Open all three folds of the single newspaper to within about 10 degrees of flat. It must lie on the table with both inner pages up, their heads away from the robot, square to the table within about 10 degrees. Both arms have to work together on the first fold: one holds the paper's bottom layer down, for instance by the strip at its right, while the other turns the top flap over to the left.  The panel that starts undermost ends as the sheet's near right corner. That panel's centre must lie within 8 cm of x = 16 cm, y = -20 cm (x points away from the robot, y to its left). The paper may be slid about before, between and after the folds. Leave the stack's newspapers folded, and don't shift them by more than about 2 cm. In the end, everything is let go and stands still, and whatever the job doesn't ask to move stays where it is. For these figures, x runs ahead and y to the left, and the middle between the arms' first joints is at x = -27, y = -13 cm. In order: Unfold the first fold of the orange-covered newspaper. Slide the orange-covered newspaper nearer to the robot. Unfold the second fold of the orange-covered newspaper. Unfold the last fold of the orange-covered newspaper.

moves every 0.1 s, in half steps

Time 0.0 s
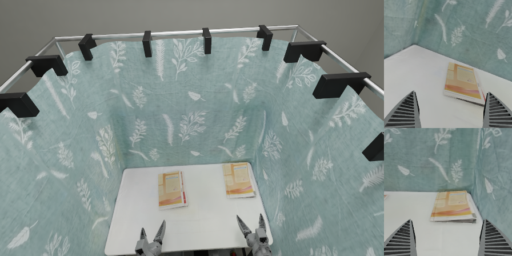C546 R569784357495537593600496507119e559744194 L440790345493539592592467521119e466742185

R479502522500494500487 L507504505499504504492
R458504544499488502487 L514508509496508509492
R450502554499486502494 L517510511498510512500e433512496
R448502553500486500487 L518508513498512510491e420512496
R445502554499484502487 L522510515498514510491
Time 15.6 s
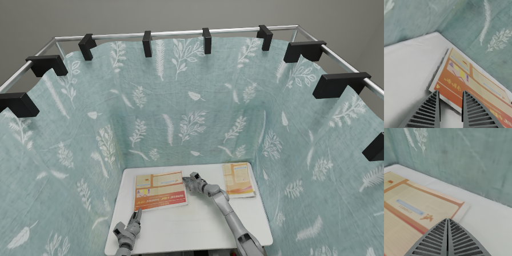C546 R472822436438553558571506570000e551773306 L406816374498541591577442528040e453781229

R503504499 L497514475496506509500
R503506499 L500510483497506507500
R503506499 L503508486497506507500
R503504499 L501508485497504507500
R503504499 L501508485499504508500e475484469
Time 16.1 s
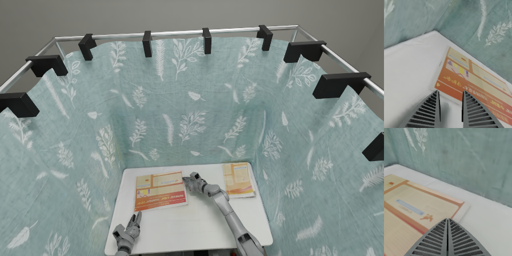C546 R472822436438553558571506570000e551773306 L406817370500542591581447524040e448779223

R503506499 L500506489498504506500e474484473
R503506499 L498510489
R503504499 L500508494
R503504499 L500506496
R503506499 L499506497
R503506499 L499506497
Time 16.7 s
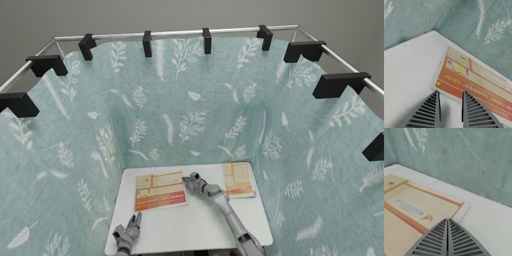C546 R472822436438553558571506570000e551773306 L406817369500542591583449524040e445777220

R503504499 L499504497
R503504499 L499504497
R503506499
R503506499
R503504499
R503504499
R503492497 L505472510500512511488
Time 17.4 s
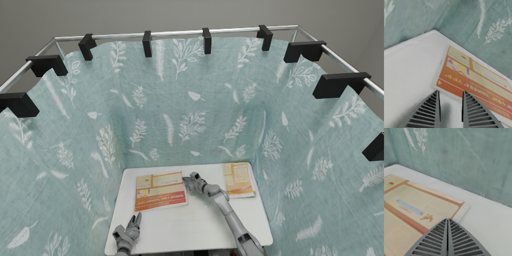C546 R472821436438554557571507570000e551773306 L406817369501543590583450523036e443777220

R506480496498502499500 L509446522498522523488
R504480500 L504456518499516519500
R505474493499504502500 L513468535500518517492
R506468483499508502500 L525472552499526521492
R502476488 L517478541499518515500
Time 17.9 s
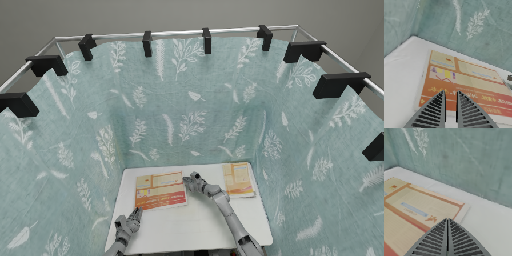C546 R472817432440555558573508568000e551774303 L410809376511545589593464507019e429775225

R500482483501504503500 L519486541498514512493
R505480476501504503500 L533490553498516512493
R503478469500506504500 L536484563500518513500
R504486482 L517488541501510509500
R503490475 L519488539499510508500
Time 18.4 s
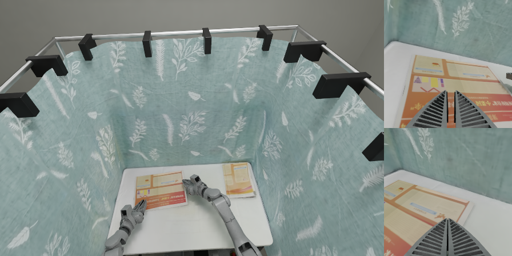C546 R472813426440554560575510566000e550777297 L417807387518548586596471496012e420775236

R507486464501506503500 L536490552499514508500
R508488456501508503500 L538486564500514511500
R504494472 L519488541499508508500
R504498472 L519488541500508506495e469488544
R505496463501506503500 L533494553499512508495e465484558
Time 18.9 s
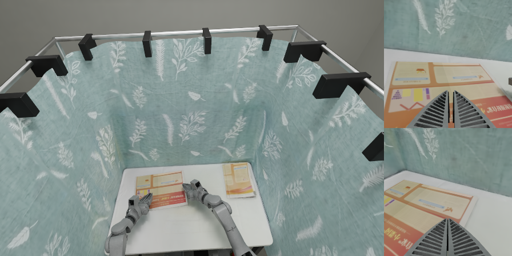C546 R474812417442553562577511563000e550780288 L426807398524551583596477487005e413773248

R504500455501508503500 L540486564501514509500
R499500470 L520484544502508507500
R499504470499504502500 L515486544502508507496
R501504462501506503500 L533494555499512508500
R499508452500506504500 L537488565501514509500
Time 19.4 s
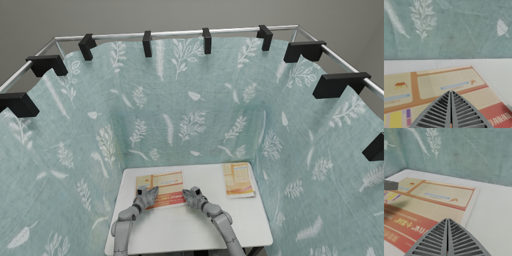C546 R474813407444552564580512559000e549783276 L436807410530553579595481476000e408770262

R498502471 L518484543502508507500
R498504476501504503500 L515486544503510508500
R498504471503506503500 L530496556500516511500e475464565
R497510463503506503500 L532488568502518511500e477456579
R498506478 L514480548503510508500
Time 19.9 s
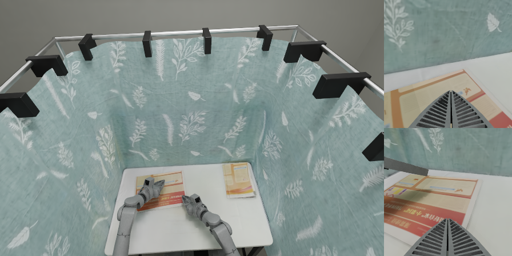C546 R473817398445551566581514556000e549783265 L443807421536556575593487465000e403763278

R498506493 L511488549503510508500
R499508502 L529504558502518511500
R499514502 L530498569504520512500
R501508503 L511486551505510508500
R501502503 L511492549505510508500
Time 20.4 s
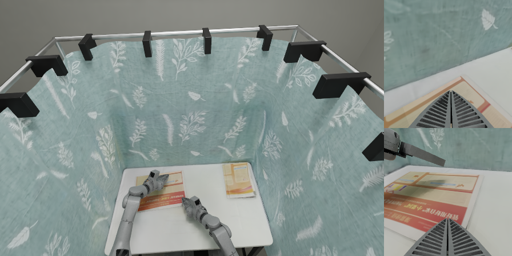C546 R473820397445551567582514556000e549783262 L450809432541558570588494453000e403755292

R501502503 L528512556502518511500
R500504504 L530508567504520512500
R500500504 L517490551504512506500
R503502503 L519498546505510504500
R503502503 L525518546503512508500
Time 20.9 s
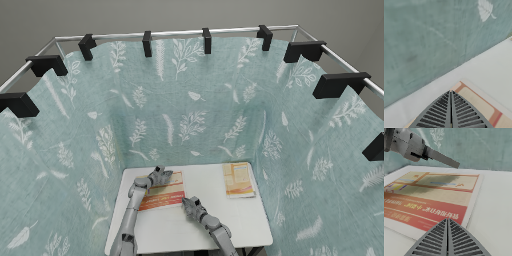C546 R473820397445550567582514556000e549784262 L455815443546561564581501442000e408748306

R503504503 L528516545504512506500
R504504501 L523504541503510503500
R504504501 L517500528503506503500
R504506501 L514502520
R504506501 L511514511
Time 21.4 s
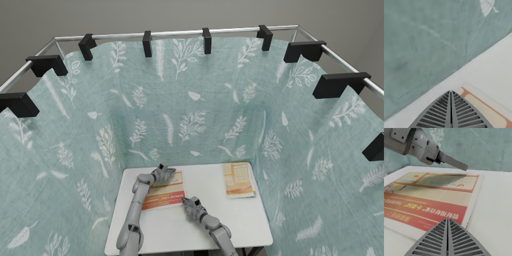C546 R473821398445550567582514556000e549784262 L459819449547562563578503438000e414743315

R504508501 L509514510
R504508500 L507510509
R504508500 L508506507
R504508500 L506504507
R504508500 L507504505
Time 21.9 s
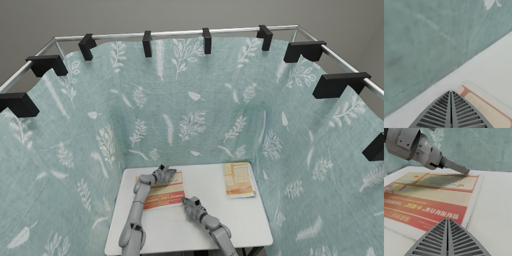C546 R472821398445549567582514556000e549784262 L460822451547561563578503438000e416743317

R504508500 L505504504
R504508500 L505506504
R504508500 L503508503
R504508500 L504508501
R504508500 L503506499
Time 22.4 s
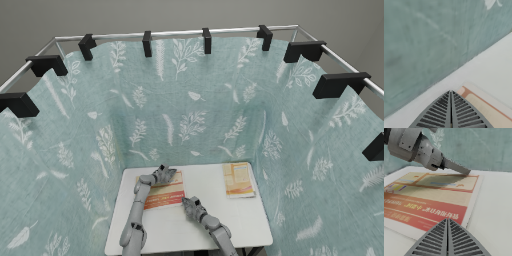C546 R472821398445549567582514556000e550784262 L460823451548561563578503438000e417743317

R504508500 L503506499
R504508500 L503506499
R504508500 L503506499
R504508500 L503506499
R504508500 L503506499
R504508500 L503506499
R504508500 L503506499
R504508500 L503504499
R512508490498502499500 L512504490
R522508482 L522504482
R530508477497504501500 L524506475
R535510475497506501500 L528506472
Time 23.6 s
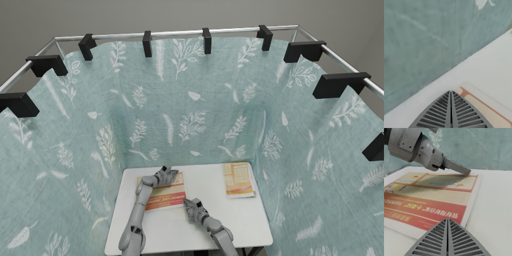C546 R476820395445549568582515555000e551784258 L464823448547561564578504438000e415746314

R537510471497506501500 L533506470
R539510470497506501500 L536506467
R542510467497506501500 L539506465498502499500
R543510465497506501500 L539506464
R546512464496506500500 L543506461
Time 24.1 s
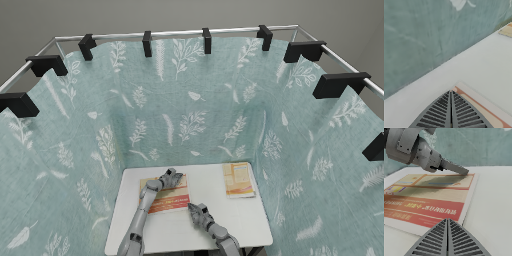C546 R483820388447548570584518552000e554783248 L472823442548561563578504437000e414752308

R546512462496506500500 L545506459
R548512458497506501500 L548506458498504499500
R549512456497506501500 L549506456
R549514454495508502500 L549506454
R552514453495508502500 L552506453
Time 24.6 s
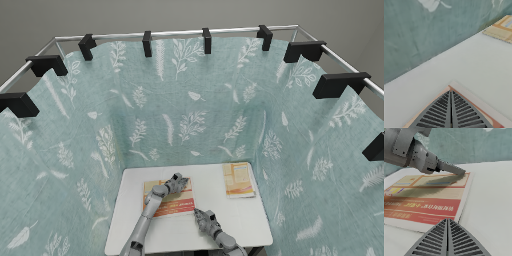C546 R494820378449548572586521546000e558779235 L483823432548561563577504437000e414759301

R553514451496508500500 L556506453
R553514451496506500500 L557506451
R500500500500500500500 L500500500500500500500
R500500500500500500500 L500500500
R504498500 L499498497
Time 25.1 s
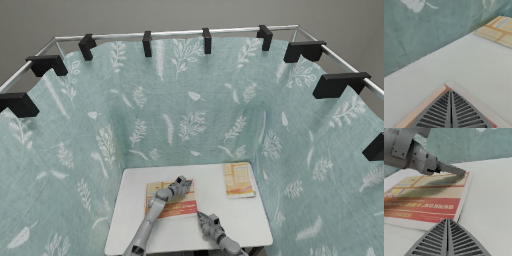C546 R499819374450547573587523545000e560777229 L489823427548561563577504437000e415762298

R511498498 L507498492
R504500500
R504500501
R504498501
R504498501
R497488507 L499488504
R491476512 L493476506
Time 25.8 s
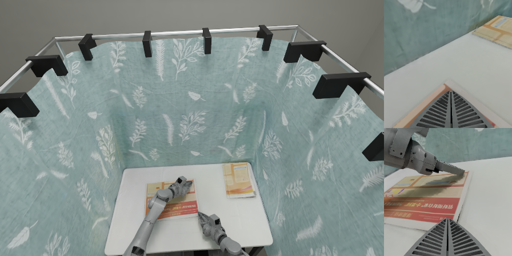C546 R499819373451548572587523544000e559777230 L489822426548562562577504437000e415762298

R476476525 L482476513
R465482536502498501500 L471482519
R461490541503496499500 L466490523
R461490541503496497500 L466492523
R474490529 L479492516
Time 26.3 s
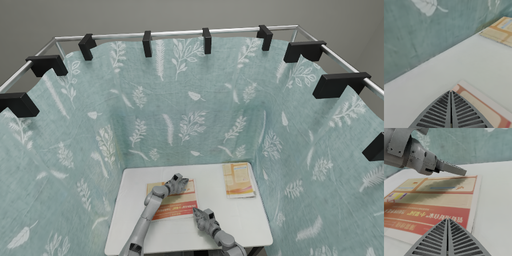C546 R491817380449549571586522546000e555780238 L482820430548562562577504437000e413759300

R479492526 L482496513
R476496525500498500500 L482502513500502500500
R478496524 L484502513
R483500517 L490502509
R485504511 L495504507
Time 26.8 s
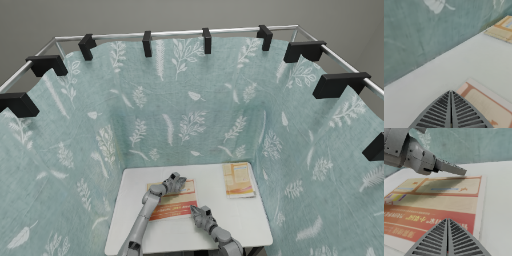C546 R487819384449550570585522547000e553781243 L479821432548562562577504437000e412757301

R489502513 L497506503
R491500514 L499504504
R491498512 L499504504
R495496509 L499504502
R497498507 L501504503
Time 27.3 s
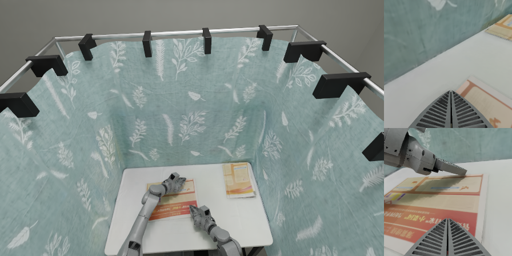C546 R486821385448549570585522547000e553782244 L478823433548562562577504437000e412757301

R498500506 L502506501
R499504504 L502506501
R499504504 L504506500
L503506499
L503504497
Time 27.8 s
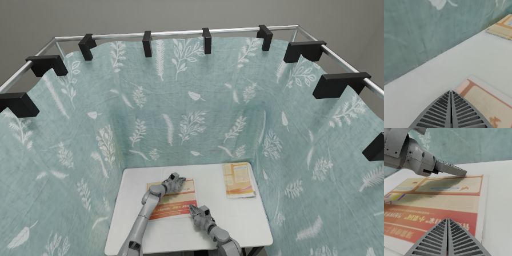C546 R486821386448548571585522547000e553781244 L478823433548561563577504437000e412757301

L503504497
L503504497
L503504497
L503504497
L503504497
L503506497
L503508497
R504502495 L509508493
R510502491 L513506488
R520504482500502500500 L524508477
R526504476 L530508471
R528504472500504500500 L534508468
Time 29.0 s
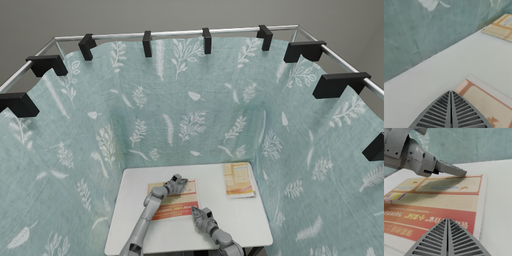C546 R489821382449548572586522546000e555780239 L482823430548561563577505436000e413759299

R528504472 L532508467
R530504473497504501500 L532508467496502499500
R530504473 L531508469
R526504471499504502500 L531508469
R526504471 L534508466
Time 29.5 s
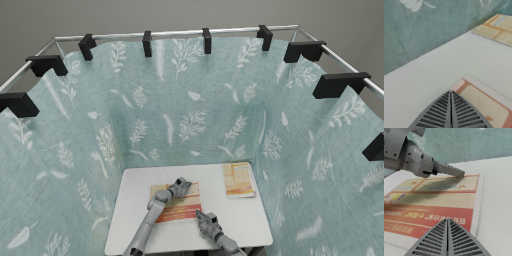C546 R496821377451547573587523544000e557778232 L488823425548561563577505436000e414762296

R526506471 L534508466
R528506472498502499500 L534508466499502497500
R528506472498504499500 L534508466
R528506470 L534508466
R528506470497504501500 L534508468
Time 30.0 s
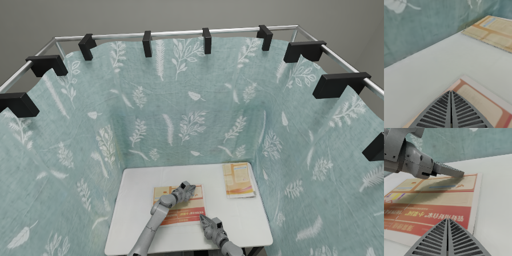C546 R503821370452547574588524541000e561774223 L496823417549561563577505436000e416766292

R528506470 L534508468
R526506471497504501500 L534508468
R526508471 L532508467497504501500
R528508470 L532508467
R528508470498502499500 L532508467
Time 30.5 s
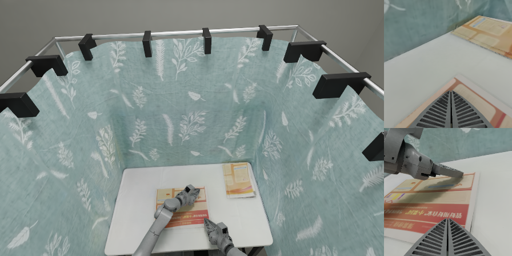C546 R509820363453547575588525539000e563769216 L503823411549561562576505435000e418769289

R528508470498504499500 L532508467
R528508470 L534508468
R528508470497504501500 L534508468
R529510468 L532508467
R529510468 L532508467
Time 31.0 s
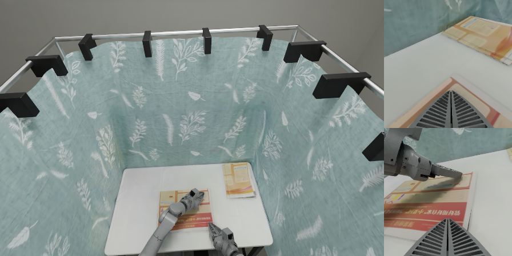C546 R516820357455546576589527537000e565763208 L510823405549561562576505435000e421772286

R528510470498504499500 L532508467
R528510470 L532508467
R531510469498504499500 L532508467
R531510469 L532508467
R529512468496504500500 L534508468
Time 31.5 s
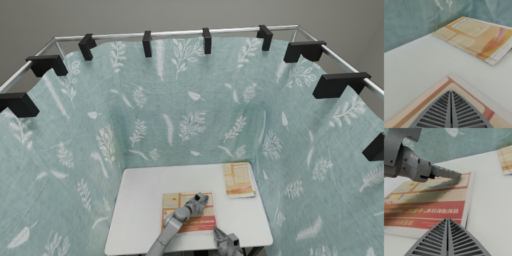C546 R523820351456546578590527534000e566756202 L517823398549561562576505435000e424775283

R529512468 L532508467
R529512468 L532508465498504499500
R529512468498504499500 L532508467
R530512466 L532508467
R530512466496504500500 L532508465
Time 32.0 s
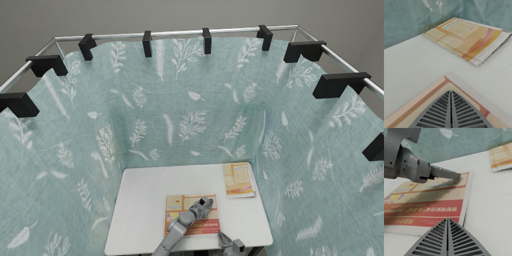C546 R529820345458545578590528533000e567750197 L524823393550561562575505434000e427777281

R528514470 L529508468
R521512478 L519508477
R518514481498502499500 L516508480
R518514481 L516508480
R518514481496504499500 L516508480
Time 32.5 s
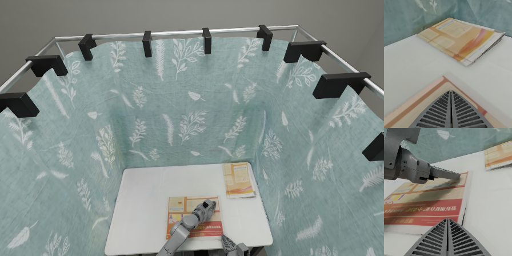C546 R533820341458545579591529531000e568745194 L529823388550561562575505434000e430778279

R515514484 L515508482
R514514486 L513508483
R514514486 L512508485
R514514486 L510508485
R514514486 L511508483
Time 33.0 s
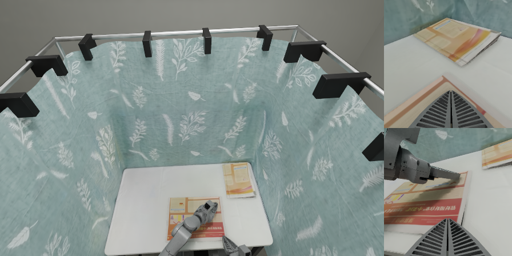C546 R535820339459545579591529530000e568743193 L531823386550561562575505434000e431779278

R511514487 L510508485
R510514491 L507508488
R507514492 L505508491
R507514494 L503508493
R507514494 L503508493
R507514494 L503508493
R507514494 L503508493
R507514494 L503508493
R507514494 L503508493
R507512494 L502494494
R507510494 L503478497499504502500
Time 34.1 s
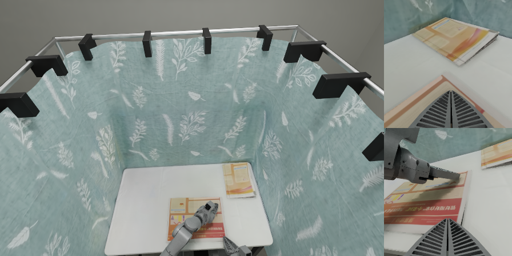C546 R536820338459546579591529530000e568742193 L531822385550561561575505434000e432779279

R507510494 L498474516
R507512494 L495476537
R504512495 L486488555
R504512495 L487492563
R504512495 L489492564
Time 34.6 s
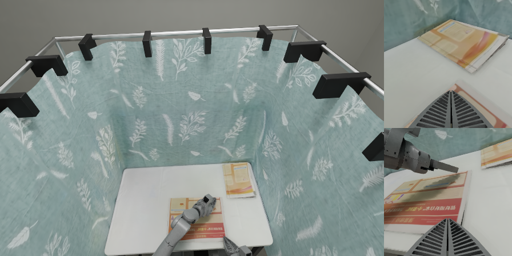C546 R536820338459546579591529530000e568742193 L529820394550562560574505433000e431776286

R504512495 L491492559
R504512495 L493504542
R504512495 L496514528
R504512495 L500514513
R504512495 L500508504
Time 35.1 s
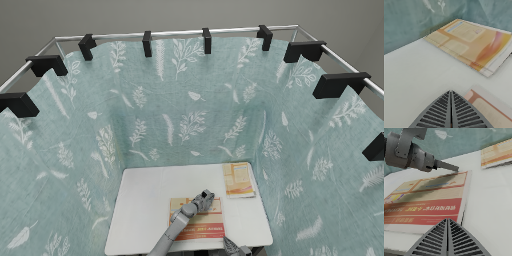C546 R536820338459546579591529530000e568742193 L527823403550562561574505433000e430774291

R504512495 L504506501
R504512495 L502508501
R504512495 L504504495
R504512495 L507504488
R514512486 L510504478
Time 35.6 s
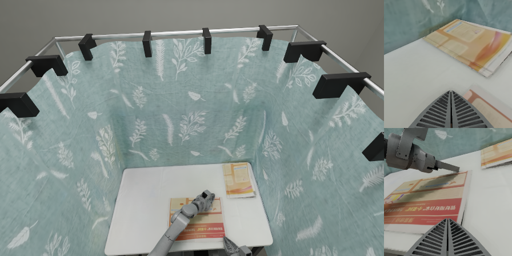C546 R536820338459546579591529530000e568742193 L528823403551561561574505433000e430774291

R521512478 L514504475
R526512471 L515506471e499504491
R527512469 L516506468
R524512471 L514506469
R521512474 L515504471
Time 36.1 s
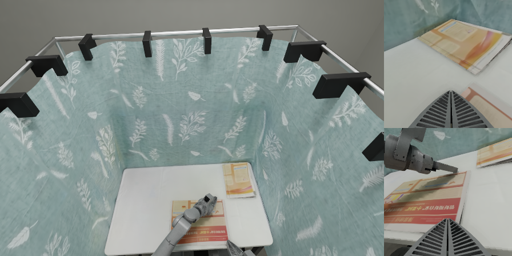C546 R541819333459546579591529530000e569737190 L531823397550561561574506433000e431776287

R517512478 L513506477
R516514480 L510506478
R515512482 L510506480
R515512484 L509508482
R514514486 L508508484
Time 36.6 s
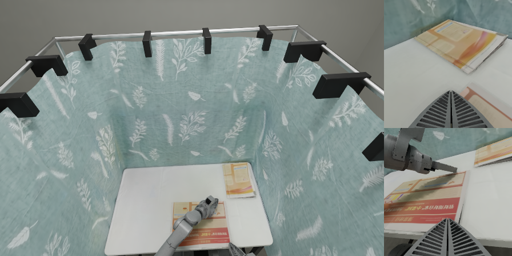C546 R543819330459546579591529530000e569735189 L533823394551561561574506433000e432777285

R511512487 L505508487
R511512487 L506508485
R512512485 L506508483
R511514489 L506508485
R507514492 L504508491
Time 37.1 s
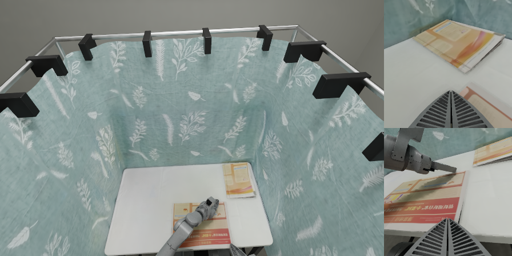C546 R545819329459546579591529530000e569734189 L533823392551561561574506433000e432777285

R507512492 L503508493
R507512492 L503508493
R507512494 L503508493
R507514494 L503508493
R507514494 L503508493
R507512494 L503508493
R507512494 L503508493
R507498492498502499514 L503508493
R506482489501502498506 L503510493
R509480488508500495511 L503510493
R510478491517498489506 L503510493
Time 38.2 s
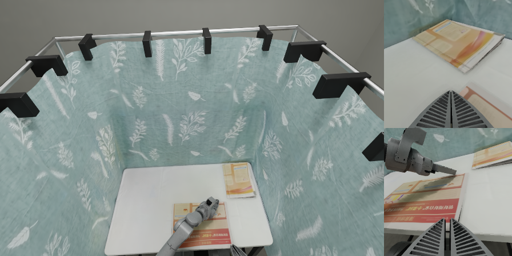C546 R546817326461544581592525531009e568730188 L533823392551561561574506433000e432777285

R505490491521496489528 L503510493
R505498493521496491525 L503510493
R504498500521496489536 L503510493
R502496505524494488526 L503510493
R498498510525494486530 L503510493
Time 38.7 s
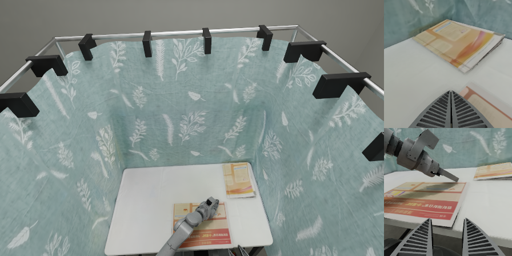C546 R548818324461534586592508538059e566733189 L533823392551561561574506433000e432777285

R494502515525496484520 L503510493
R494498515516498491511 L503510493
R495496513510500497509 L503510493
R496498511508500497507 L503510493e493496506
R494502511508500497500 L503510493e493494508
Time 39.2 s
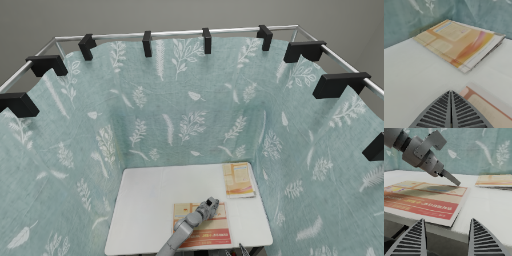C546 R547819325462529588591498540078e564739191 L533823392550560562574506433000e432777285

R494502511508500497500 L501510492
R494502511508500497500 L501510492
R494498511 L501510492
R495494509 L501510492
R495492507 L503510493
